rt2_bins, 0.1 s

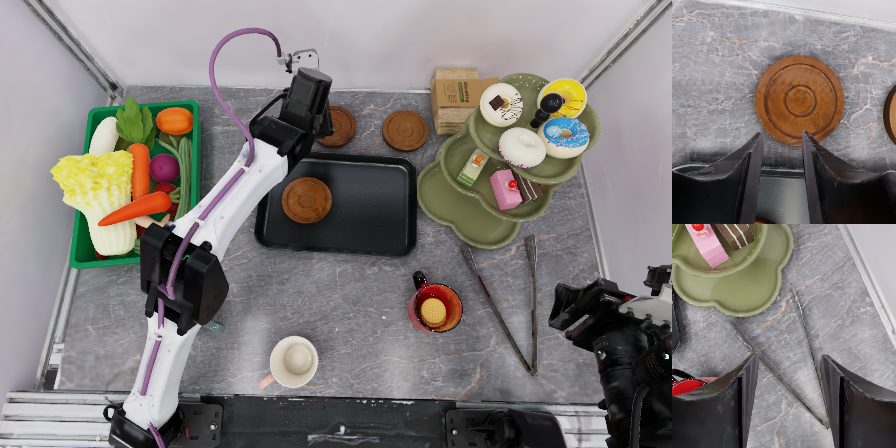R 221 -359 234, 82 -29 -49, -33 -94 0, 51. L 602 52 94, 78 -5 -62, 6 -99 16, 30. Camera 150 2 766, 31 0 -95, 2 -100 0

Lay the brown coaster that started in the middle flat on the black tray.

0 128 128 128 128 128 128 117 128 128 128 128 128 128 172
